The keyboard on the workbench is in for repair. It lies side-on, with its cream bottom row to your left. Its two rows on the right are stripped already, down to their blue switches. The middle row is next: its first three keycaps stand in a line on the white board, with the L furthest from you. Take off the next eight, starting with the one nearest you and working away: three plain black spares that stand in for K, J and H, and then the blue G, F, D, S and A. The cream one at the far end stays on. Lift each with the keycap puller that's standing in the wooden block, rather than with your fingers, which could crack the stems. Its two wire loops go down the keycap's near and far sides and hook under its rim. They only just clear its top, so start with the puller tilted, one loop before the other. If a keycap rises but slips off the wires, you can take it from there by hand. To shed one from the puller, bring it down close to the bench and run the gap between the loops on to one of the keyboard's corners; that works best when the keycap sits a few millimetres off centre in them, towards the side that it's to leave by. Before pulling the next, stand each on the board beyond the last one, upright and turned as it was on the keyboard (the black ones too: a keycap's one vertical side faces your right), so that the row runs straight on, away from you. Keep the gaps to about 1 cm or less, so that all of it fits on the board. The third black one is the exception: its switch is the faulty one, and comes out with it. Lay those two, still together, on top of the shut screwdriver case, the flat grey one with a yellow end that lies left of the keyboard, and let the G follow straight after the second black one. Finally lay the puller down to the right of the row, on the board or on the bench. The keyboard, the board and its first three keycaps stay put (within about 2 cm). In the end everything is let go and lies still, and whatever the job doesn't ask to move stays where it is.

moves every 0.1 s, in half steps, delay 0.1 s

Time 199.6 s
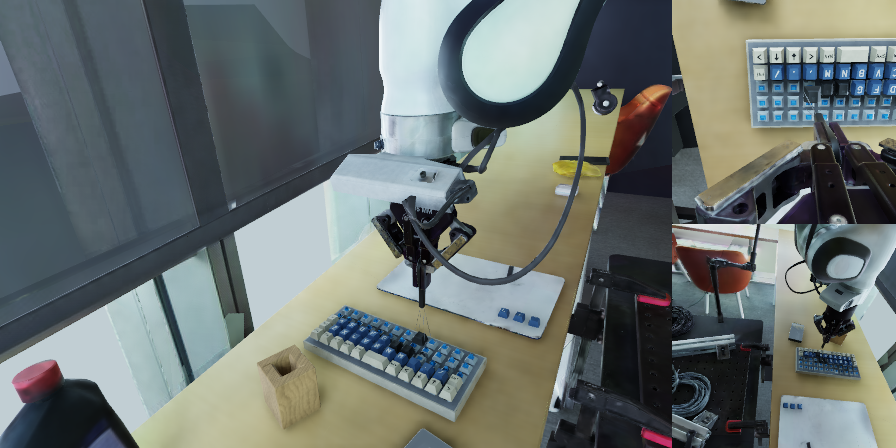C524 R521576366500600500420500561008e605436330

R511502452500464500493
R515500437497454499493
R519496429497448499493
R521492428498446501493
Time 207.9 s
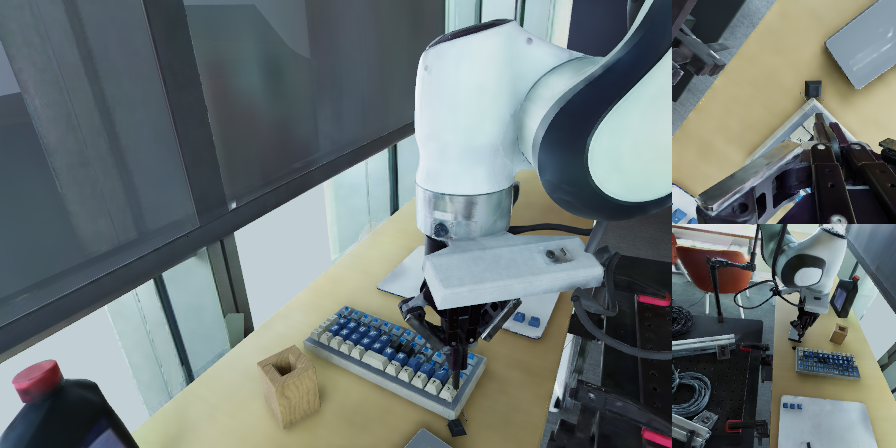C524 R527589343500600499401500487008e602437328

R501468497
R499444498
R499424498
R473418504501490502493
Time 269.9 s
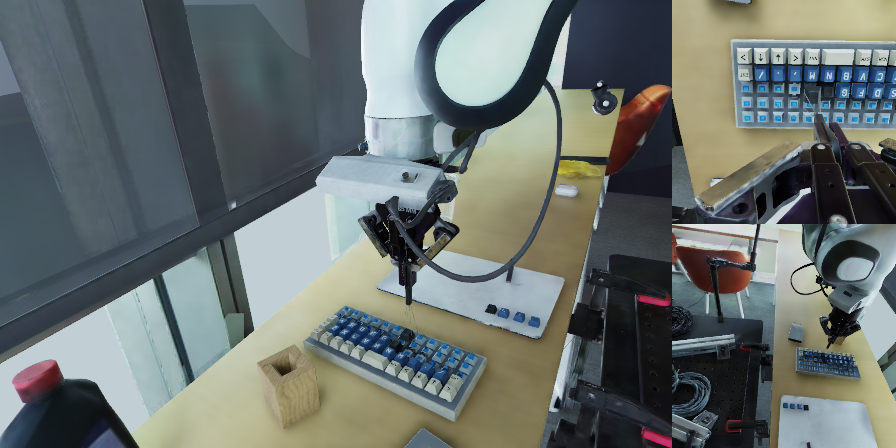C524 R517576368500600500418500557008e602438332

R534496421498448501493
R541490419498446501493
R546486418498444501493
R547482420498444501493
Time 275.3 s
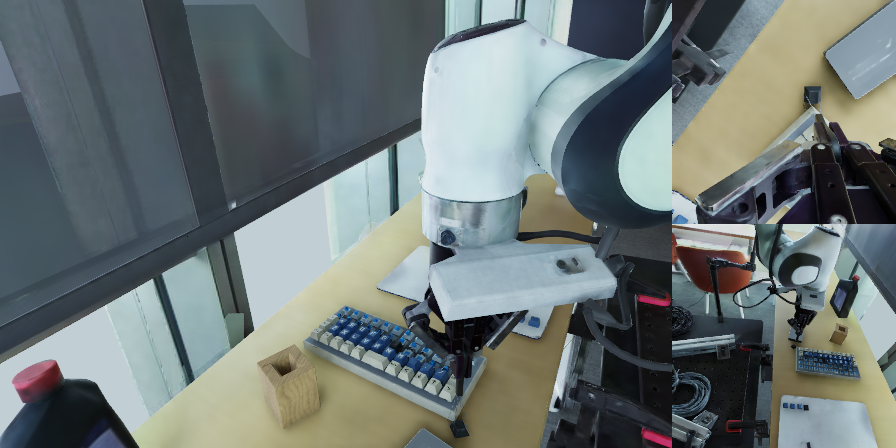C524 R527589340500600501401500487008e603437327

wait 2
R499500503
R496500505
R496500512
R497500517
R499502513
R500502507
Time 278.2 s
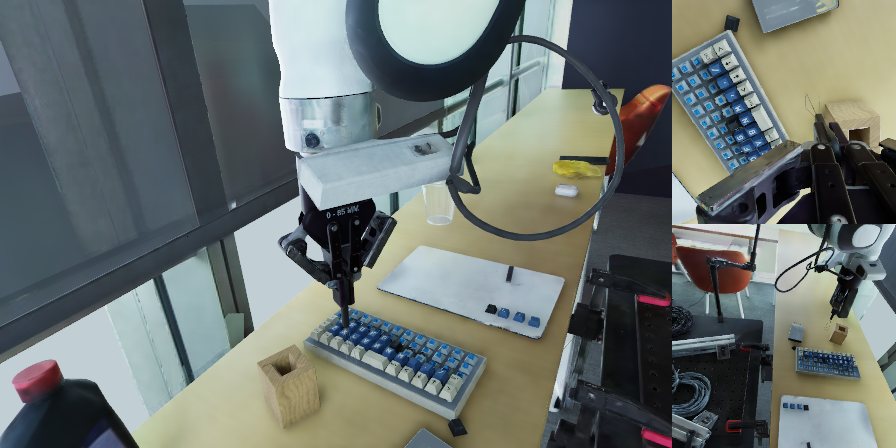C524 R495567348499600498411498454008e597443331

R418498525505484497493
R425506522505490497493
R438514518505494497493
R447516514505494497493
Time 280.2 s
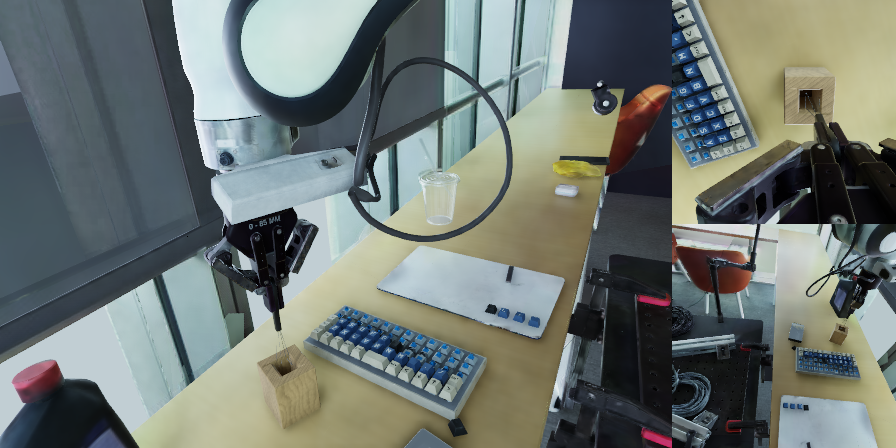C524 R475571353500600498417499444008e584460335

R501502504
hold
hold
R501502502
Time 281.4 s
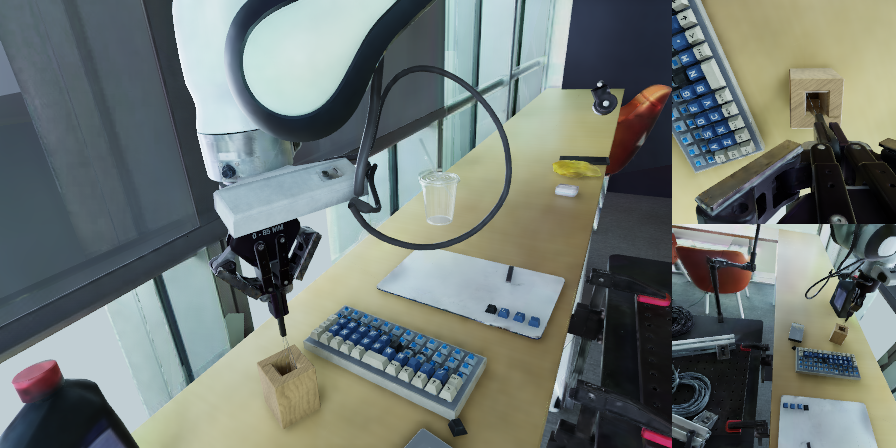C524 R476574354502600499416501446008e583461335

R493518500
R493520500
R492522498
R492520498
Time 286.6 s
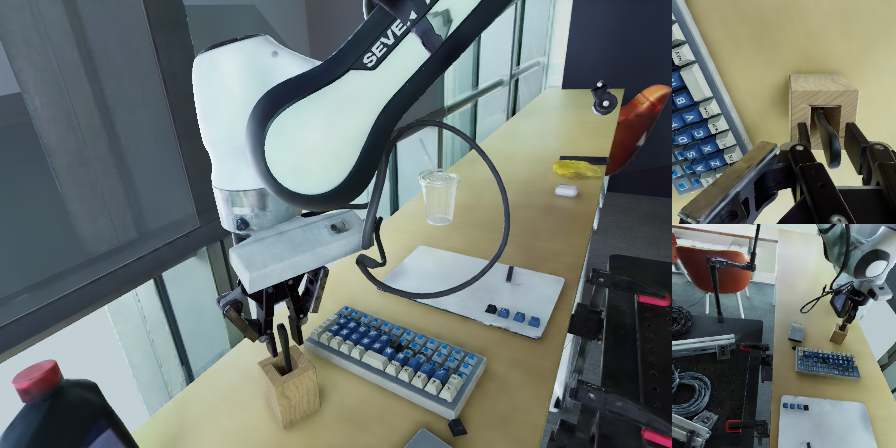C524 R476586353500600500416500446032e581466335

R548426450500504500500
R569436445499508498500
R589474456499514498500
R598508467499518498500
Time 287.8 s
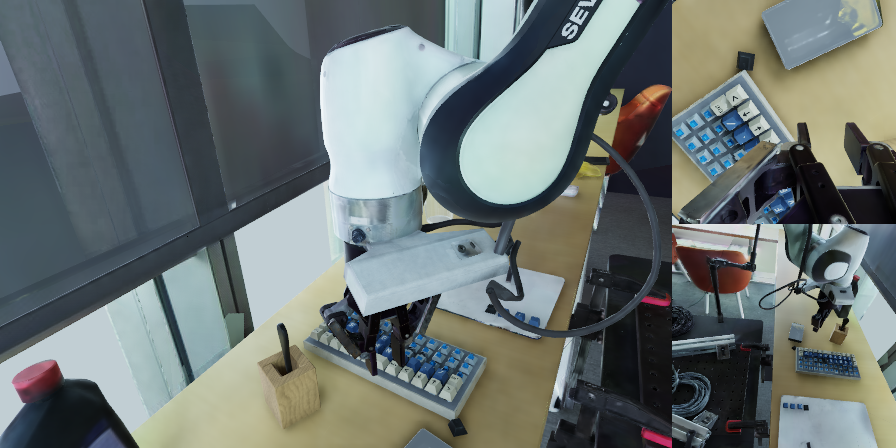C524 R508589344501600500406501467032e594446330

R582532482501522502500
R580532482501522502500
R552518484498516501500
R537522487498512501500
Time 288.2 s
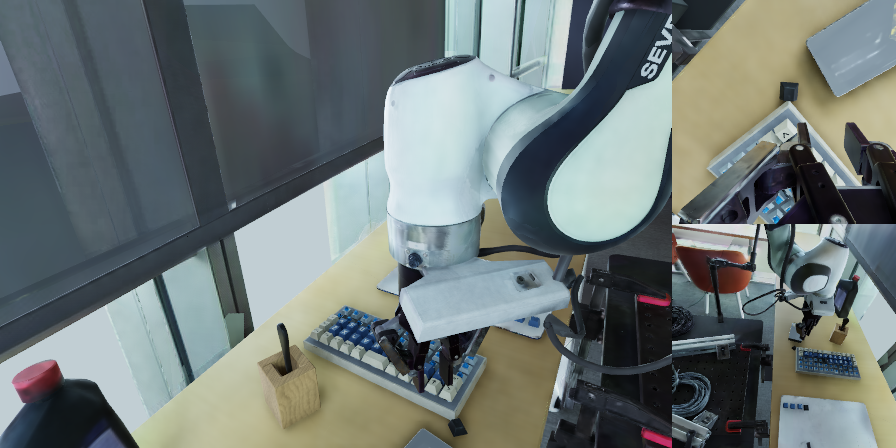C524 R521595342501600500403501477032e596444330

R523524491499510503500
R517528493501508502500
R513530494501508502500
R503526493
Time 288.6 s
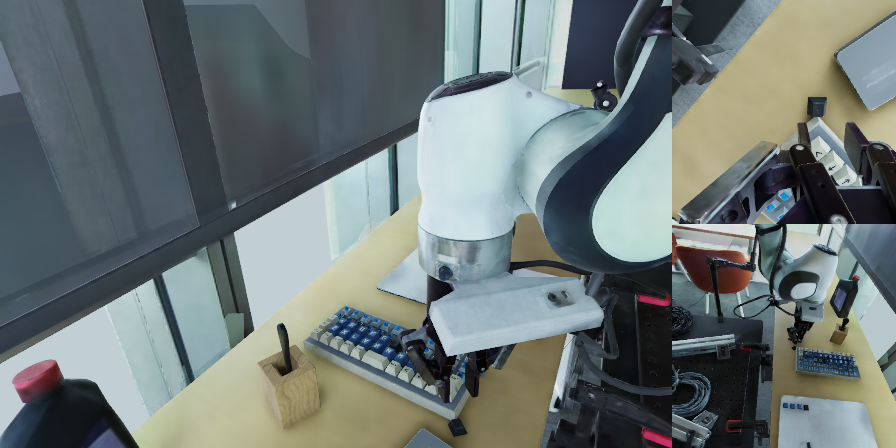C524 R529599341501600500401501483032e596443329

R492526496
R485528496
R482530498
R481532496
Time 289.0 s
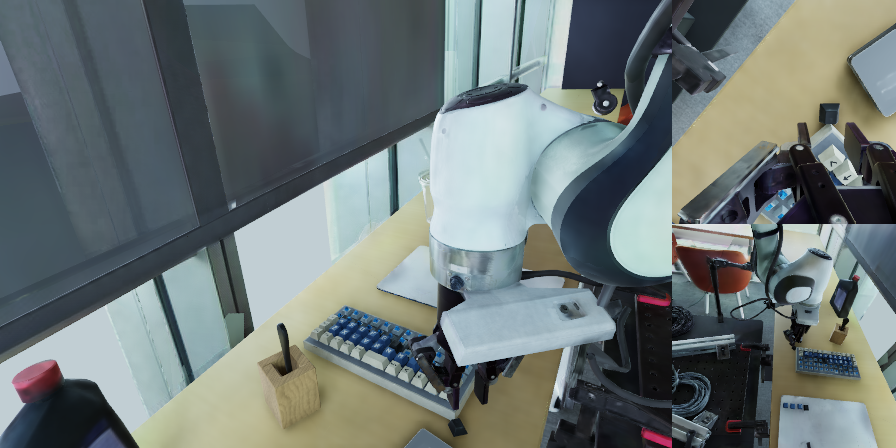C524 R530601341500600500401500484032e595444329

R479532497
R479532497
R477526499
R476522500
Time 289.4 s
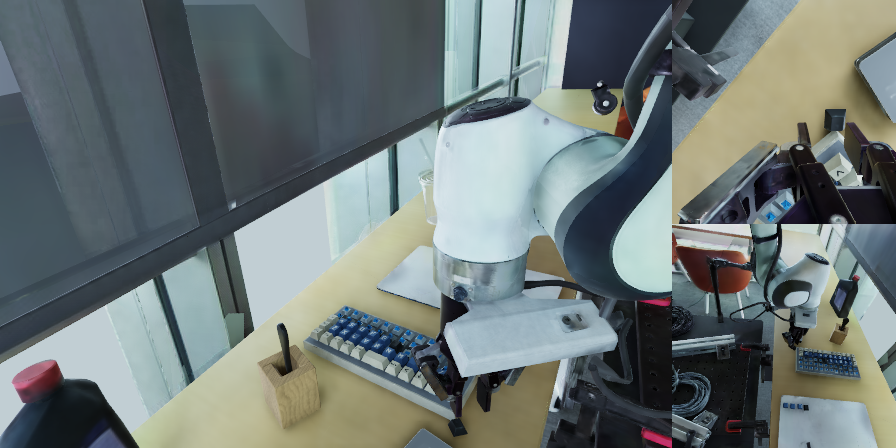C524 R531605340500600500401500484032e594445329

R473516499
R473512499
R471512500
R471512500
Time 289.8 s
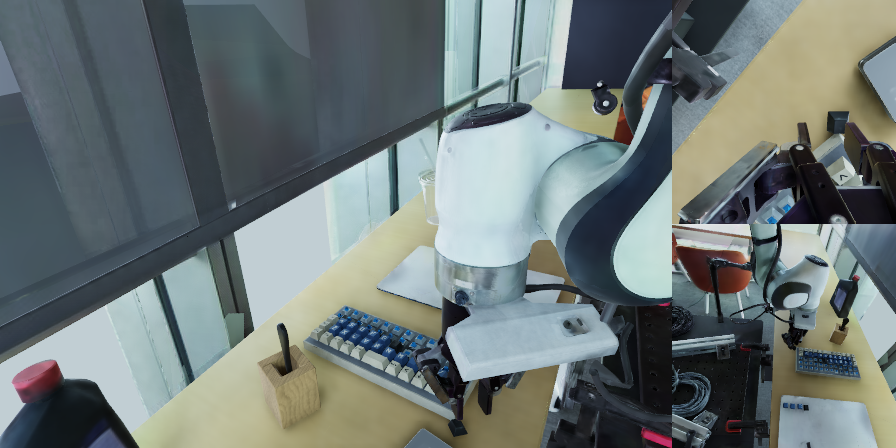C524 R531605341500600500401500484032e593446329

R476512500
R483510500
R492508498
hold
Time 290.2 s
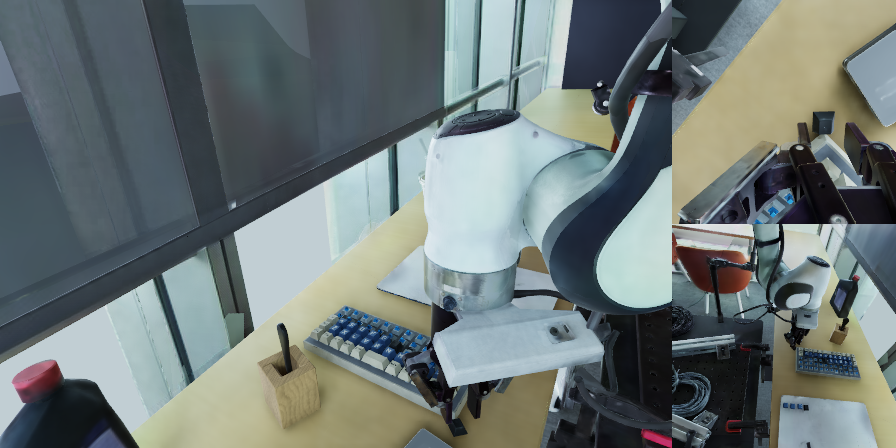C524 R527607340500600500401500484032e591448329

hold
R504496502
R504494502
R504494499
R504494499
R504494499
R504494499
R504494499
R504494499
R504494499
R504496499
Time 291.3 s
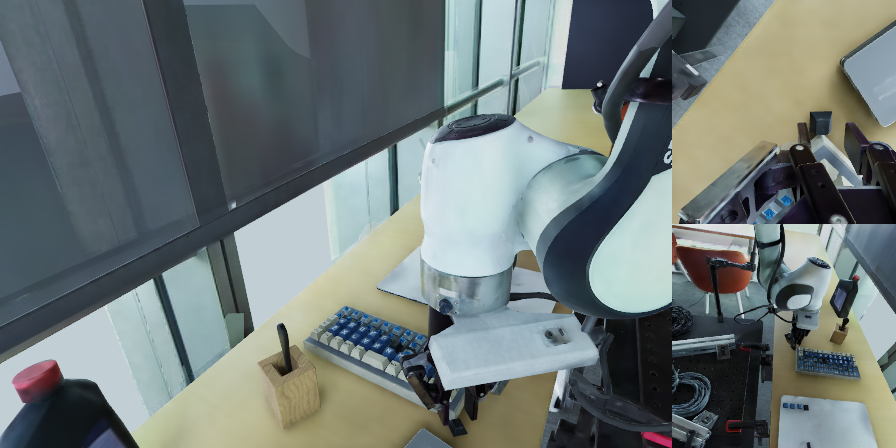C524 R527607341500600500401500485032e591449329

R504498499
R504498499
R504500499
R503500498
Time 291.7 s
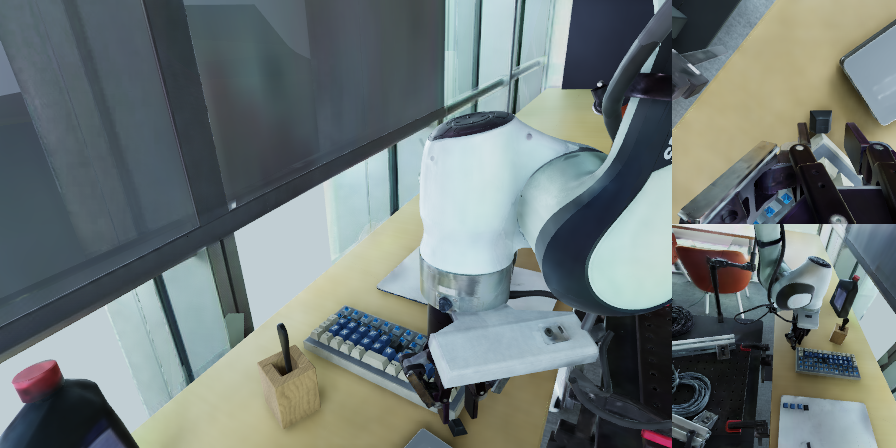C524 R527607341500600500401500484032e591448329

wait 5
R499506498
R499512498500504500500
R499516498
R499520498
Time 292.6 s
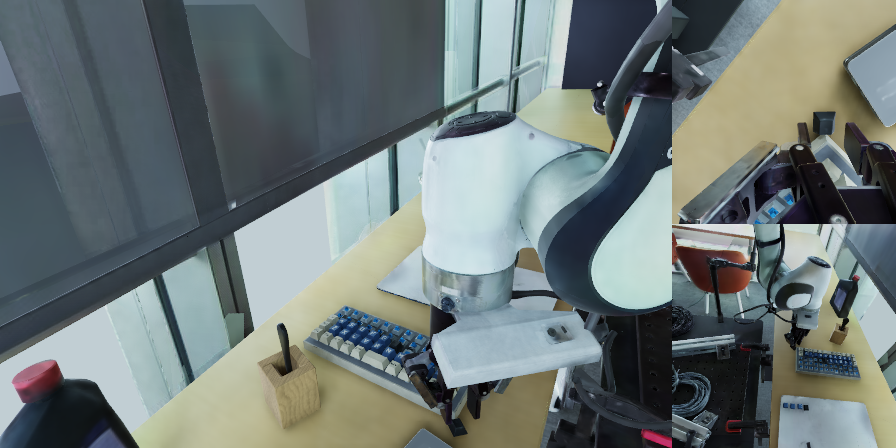C524 R528607340500600500401500485032e591448329

R496526498
R496530498
R494530499
R490526500
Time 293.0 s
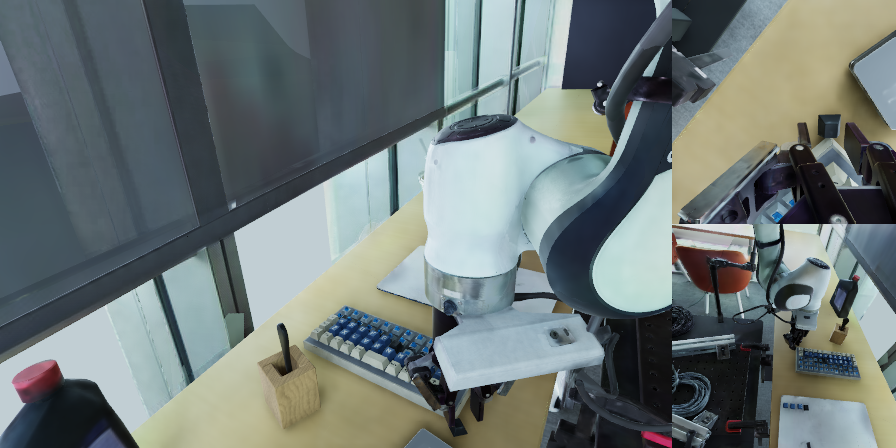C524 R529608340502600500401501485032e591448329

R488522501
R484518501
R484518501
R484518501
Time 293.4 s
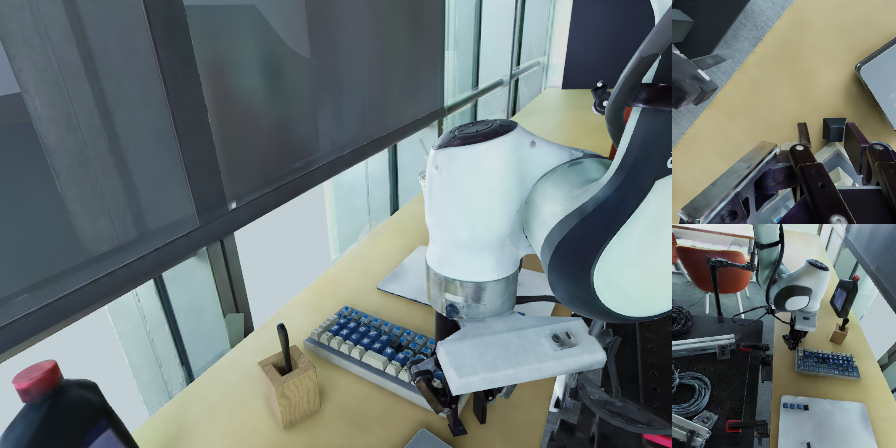C524 R530609340502600500401502485032e590449329

R484516501
R487514502
R488508501
R494504502
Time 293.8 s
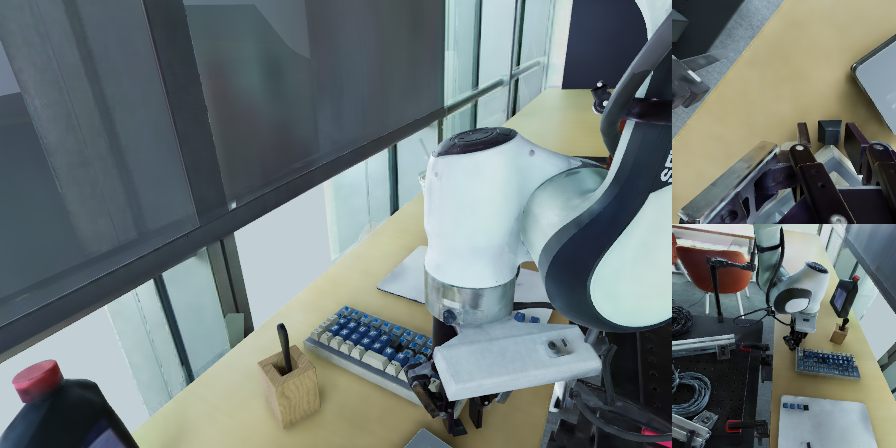C524 R528610340500600500401500485032e589451329

hold
hold
R501496502
R503496501
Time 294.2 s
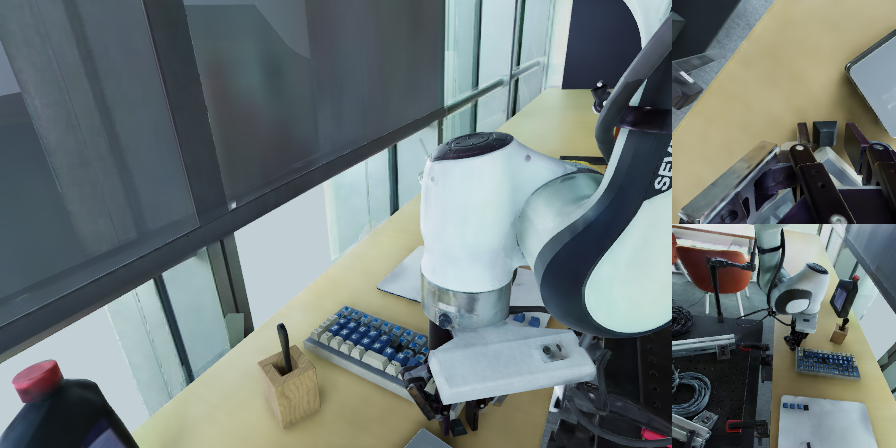C524 R527611340500600500401500486032e589451329

R503496501
R503496501
R503496501
R503496501
R502496499
R502496499
R502496499
R503496501
R503496501
R504496499
R504498499
R504498499
R504500499
R506500498
R504500499500502500468
R504498499500502500468
R502498499500502500470
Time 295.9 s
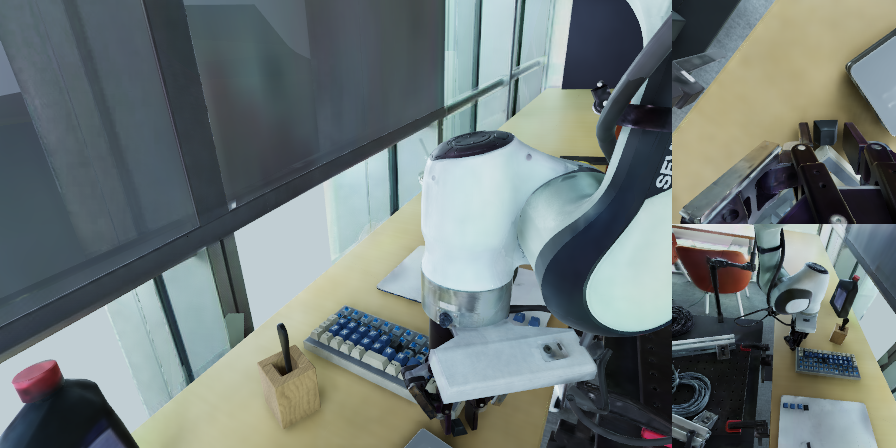C524 R528611340500600500401500486025e589451329

R500498500500500500480
R500500500500500500486
R500500500500500500486
R500502500500500500486
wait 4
R499484498
R499466498
R501438497
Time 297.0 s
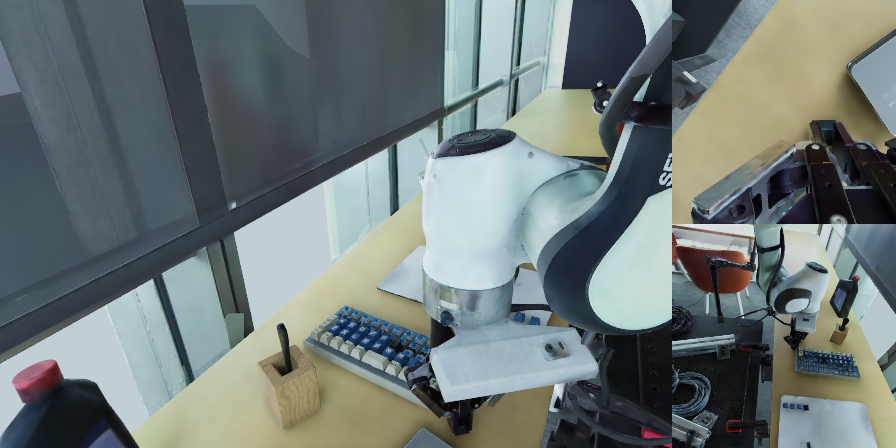C524 R527610340500600500401500486014e590449329

R504416495
R516420523499510498490
R529432550499520498490
R536454563498524497490
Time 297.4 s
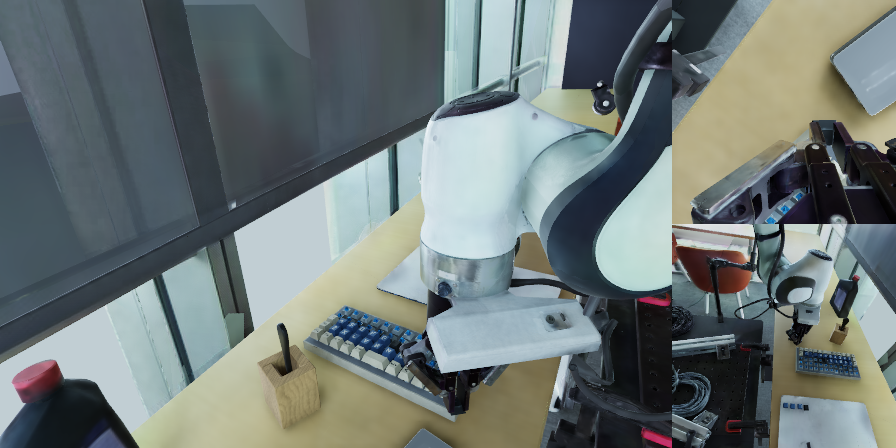C524 R527601341499600501401499488014e594445328

R543476577498530497490
R542492583496532498490
R539500585496534498490
R528502563496526498490
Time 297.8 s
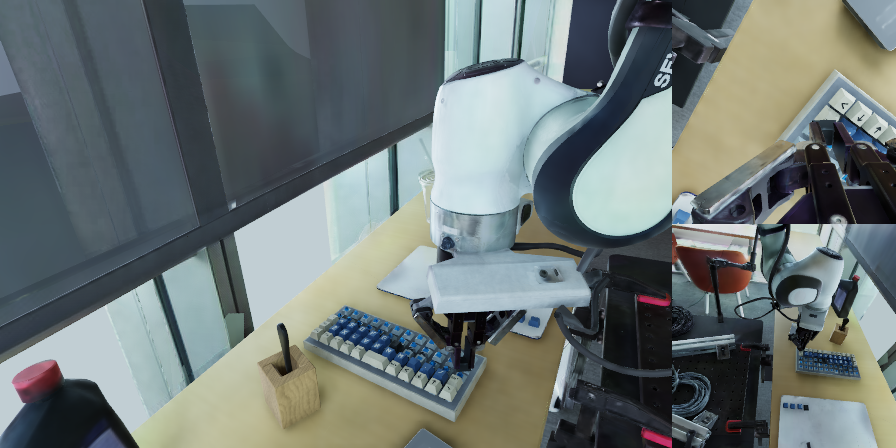C524 R532597353499600501400499503014e599441331

R525500565496526498490
R526502567496528498490
R529502577496532498490
R524502564496526498490
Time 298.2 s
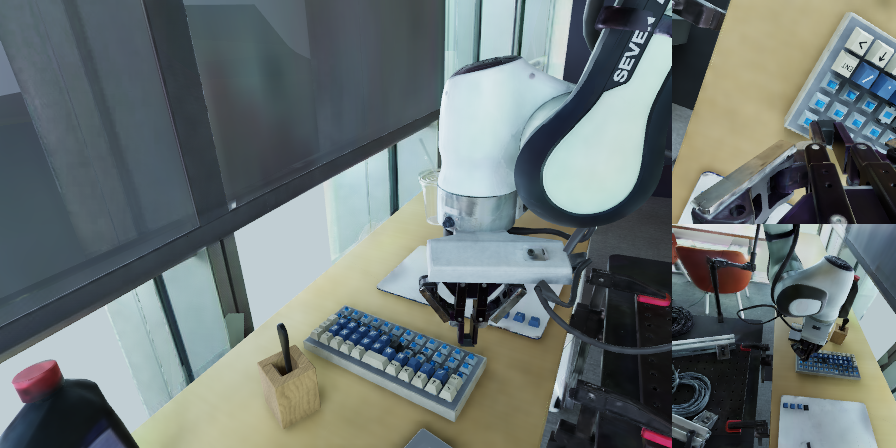C524 R537597364499600501401499517014e600441334

R522504567496526498490
R522504572497528499490
R522504582496532501490
R515506568496526501490
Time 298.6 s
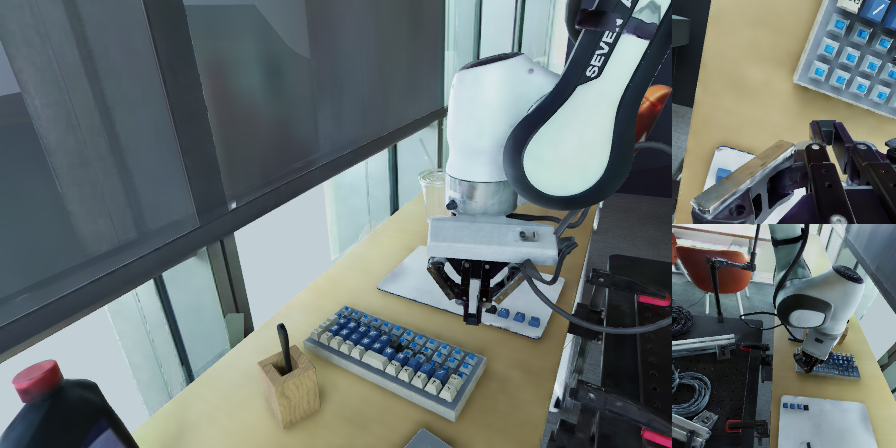C524 R542597376500600502405499532014e602441338

R514506573494526499490
R514510578496528498490
R515512586496532498490
R510514571496526498490
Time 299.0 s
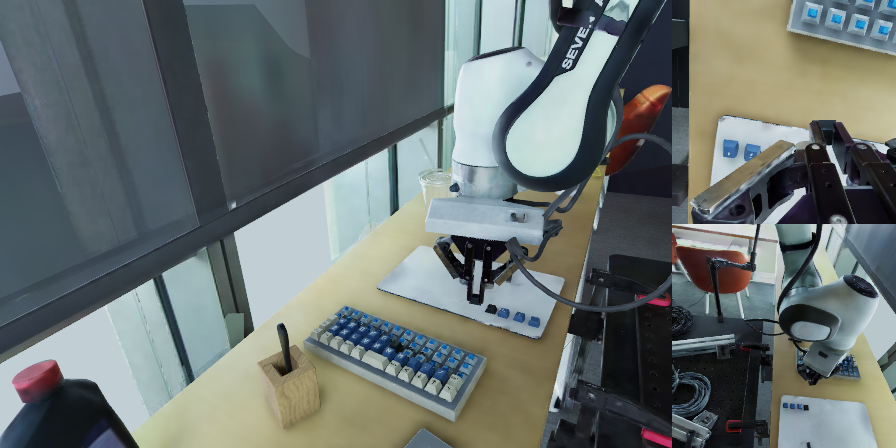C524 R546596386499600502410499543014e603441341

R508526565494524499490
R503534558494520499490
R503540554494520499490
R501540550496518498490
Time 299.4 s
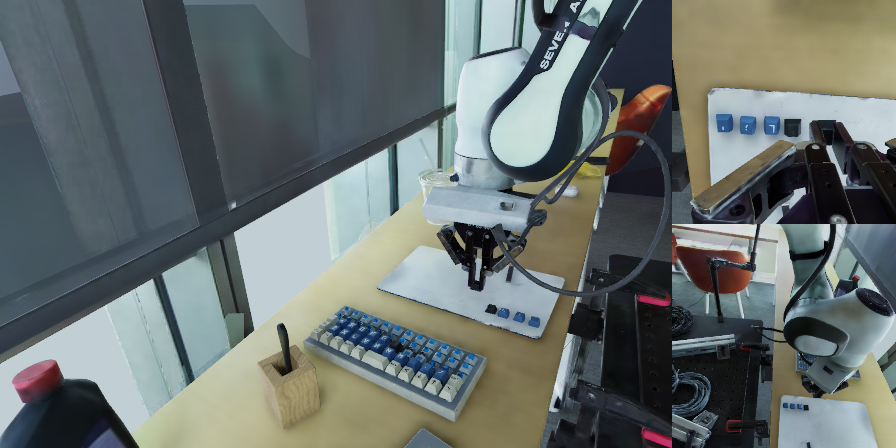C524 R550597395499600502416499554014e603443345

R497534538496512498490
R493536524496508501490
R489536515496504501490
R488536511
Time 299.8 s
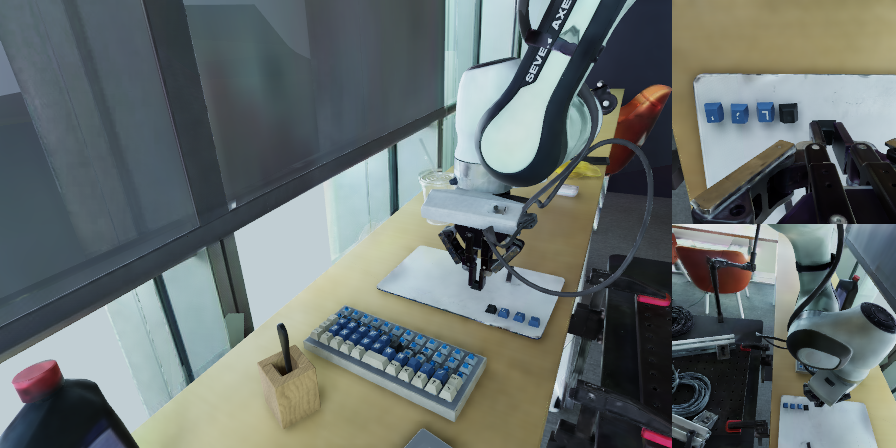C524 R551600399500600501419499559014e602446348

R485536510
R484536509
R482536510
R482536510
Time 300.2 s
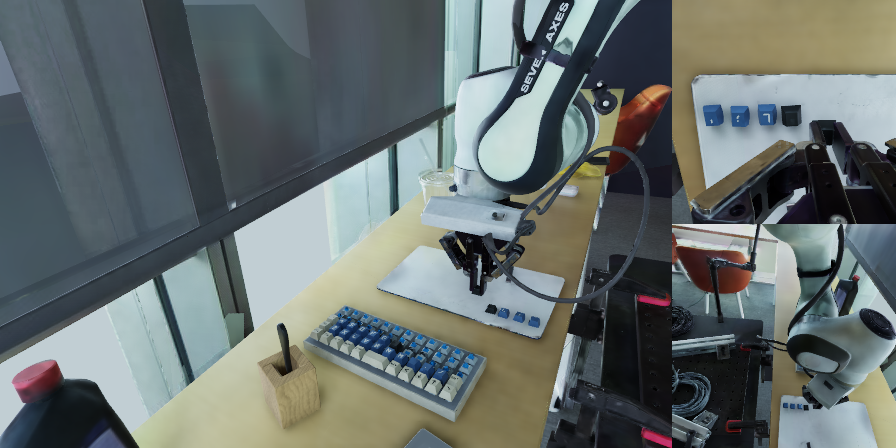C524 R552603399502600501419501559014e600448348

R481530511
R481524511
R481520511
R482518510
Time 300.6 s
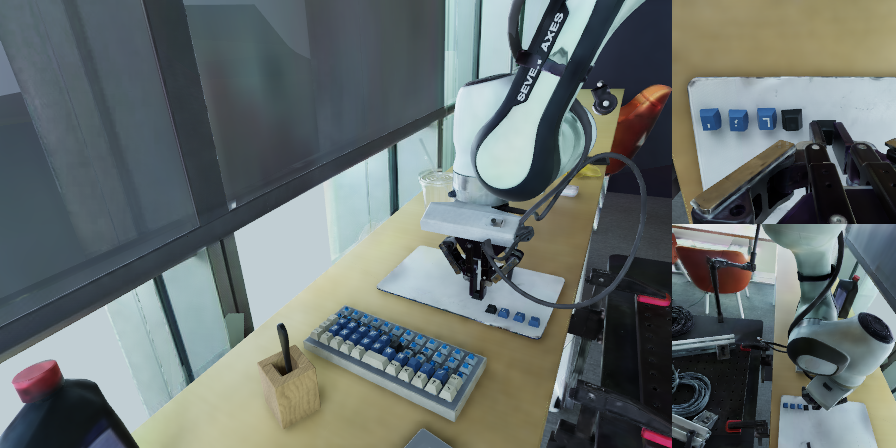C524 R552605399502600501419501559014e599449349

R482516510
R487516509
R491512508
R496508505
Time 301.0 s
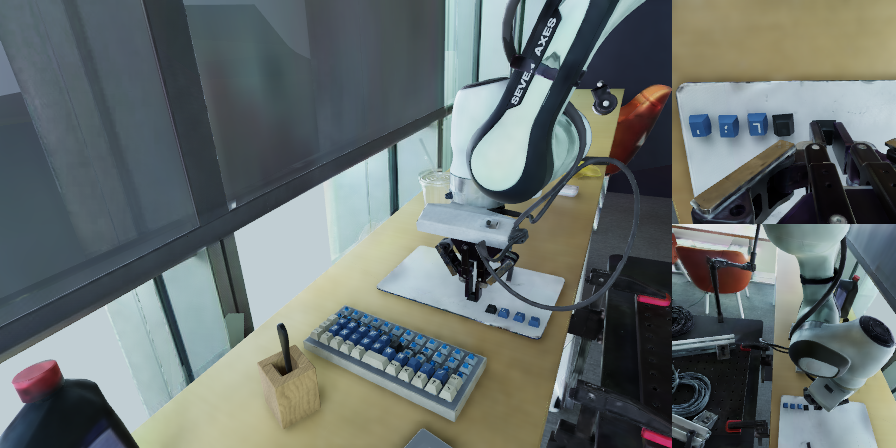C524 R550606400500600500420500560014e599450351

hold
hold
R501496497
R501496497
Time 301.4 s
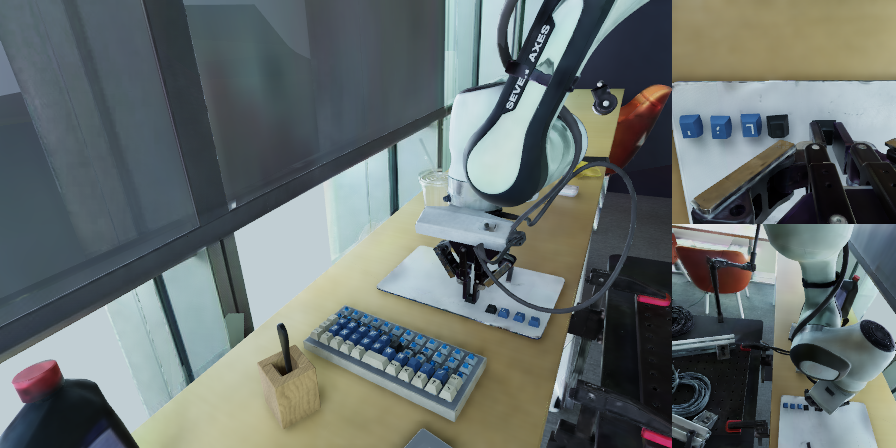C524 R549608401500600500419500559014e598452352

R502496499
R502496499
R502496499
R502496499
R502496499
R502496499
R502496499
R502496499
R502496499
R503496498
R503496498
R503498498
R505498497
R505500497
R505500497
R503500498
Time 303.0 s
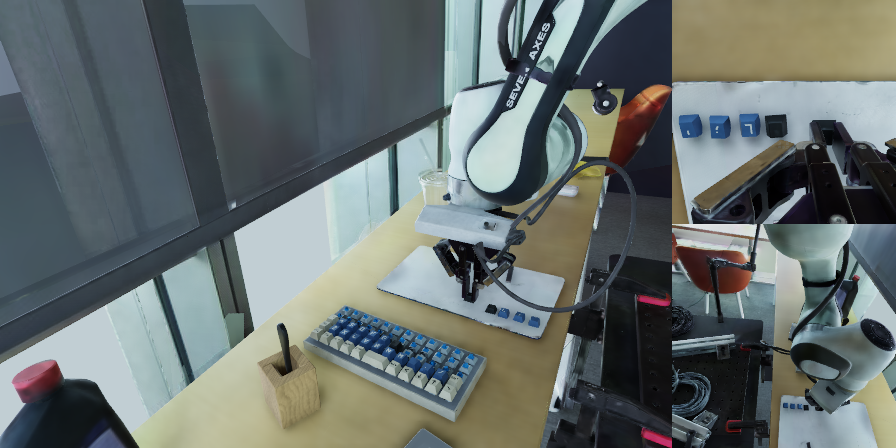C524 R549607401500600500419500559014e598451352

hold
R503504498
R503510498
R503512498
R500514500
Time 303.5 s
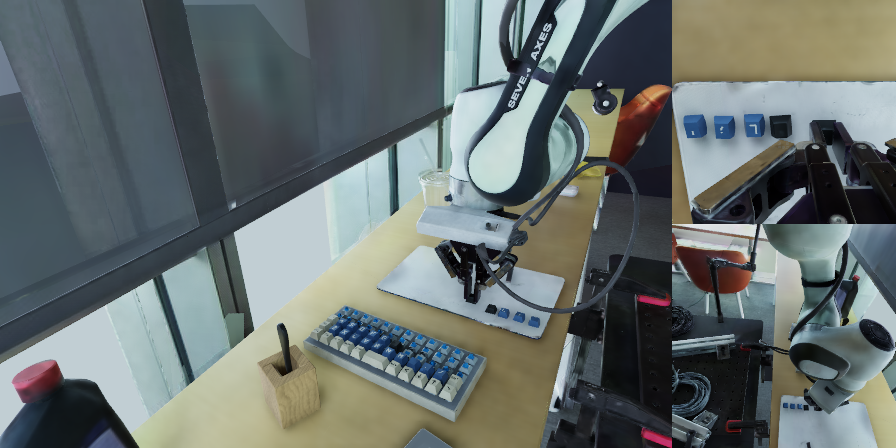C524 R550608400500600499419500559014e598451352

R498518501
R497516502
R495516503
R495516503
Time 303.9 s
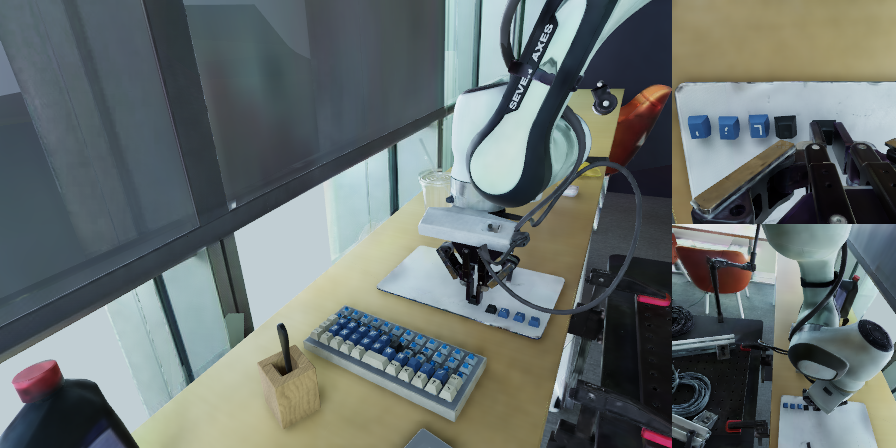C524 R551608400500600499419501559014e598451352

R493514505
R493514505
R493514505
R493514505
R494512502
R492508503
R492504503
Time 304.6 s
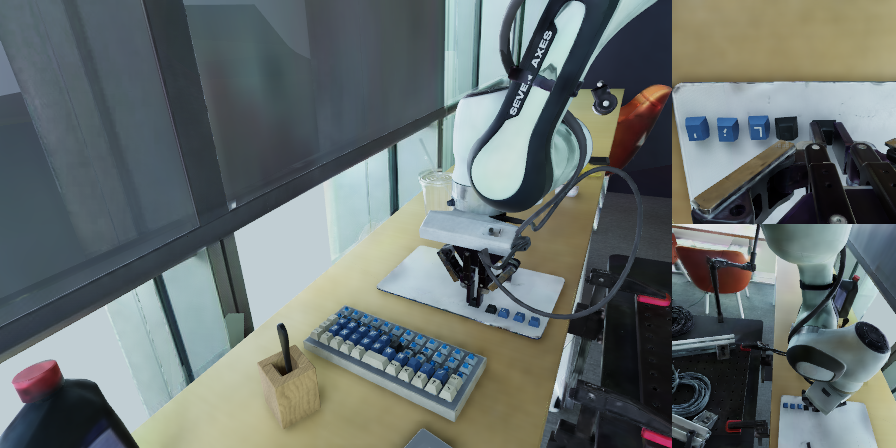C524 R551609400500600500419500559014e598452352

R492500503
R495500503
hold
hold
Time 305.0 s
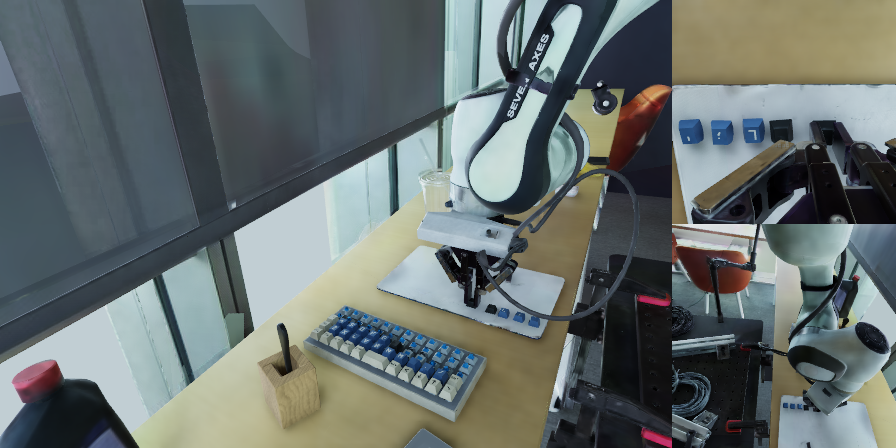C524 R550610400500600500419500559014e597453352

hold
hold
R502498499499502498514
R502498499500502500508
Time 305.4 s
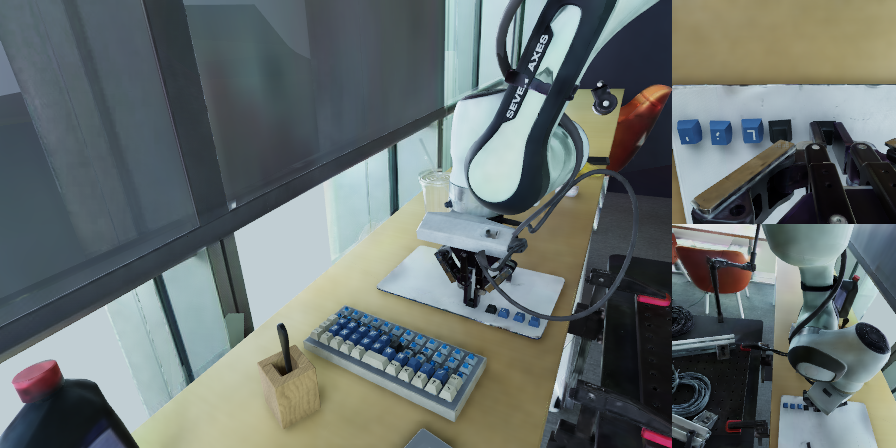C524 R550610400500600500419500559014e597453352

R502498499499500498508
hold
hold
hold
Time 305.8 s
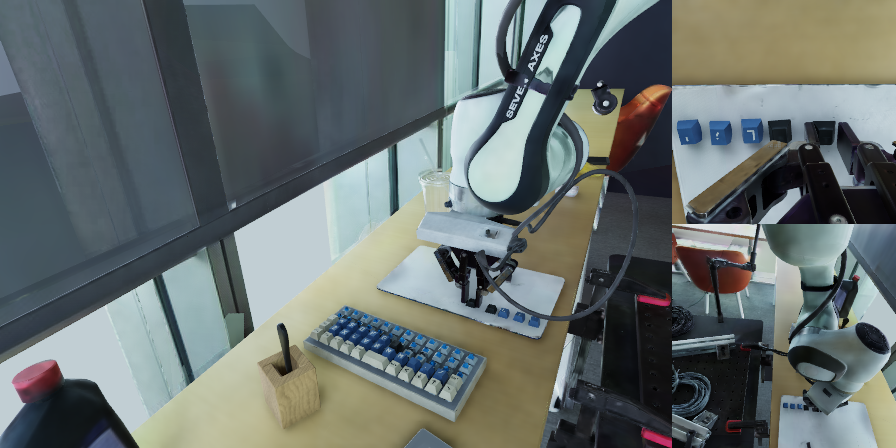C524 R550610400500600500419500559022e597453352

hold
hold
hold
hold
hold
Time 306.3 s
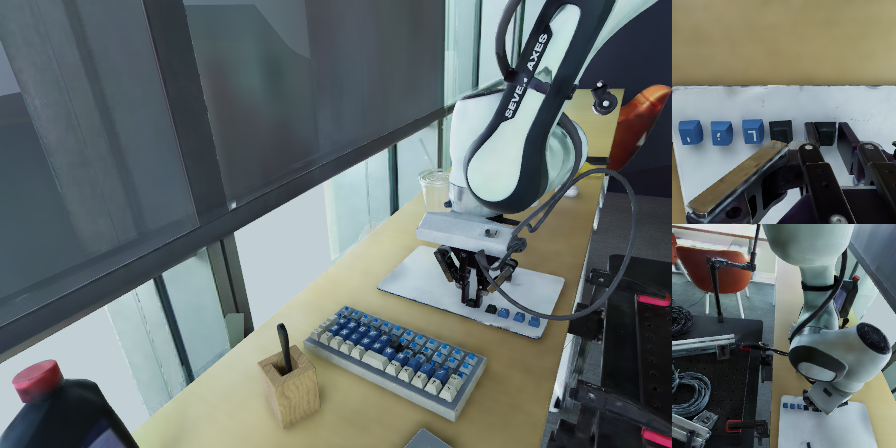C524 R550610400500600499419500559022e597453352

R503496501
R503492501
R504484499
R504476499
R504472499
R502468499
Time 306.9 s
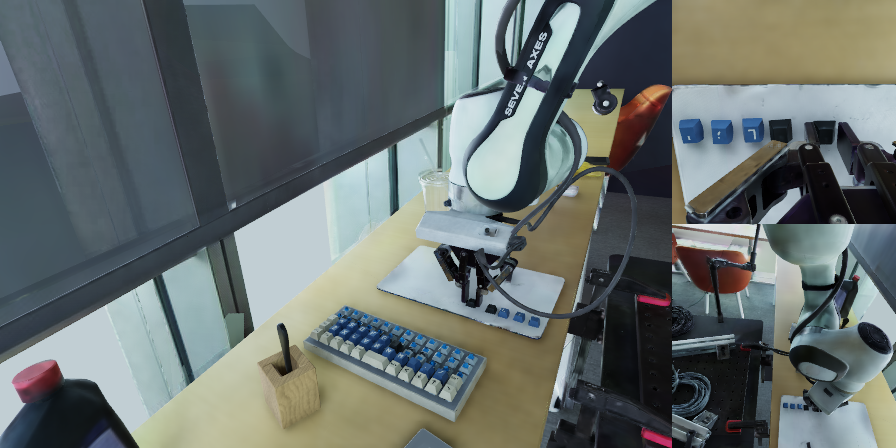C524 R550609400500600499419501559022e598453352

R497472502
R492476506
R480486516
R469492526
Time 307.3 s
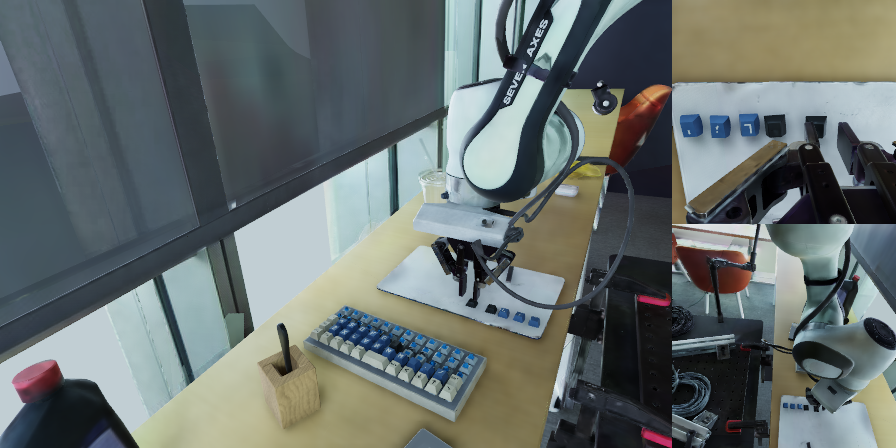C524 R548606401500600499419500559022e598451351

R466504528
R467516530
R475528524
R484538518
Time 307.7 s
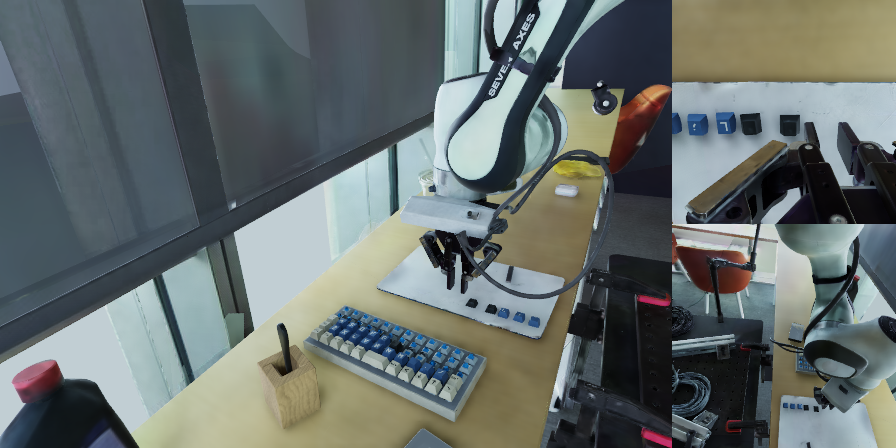C524 R544605404499600499419500559022e597452352

R493536512
R499532506
R504522502
R507514500
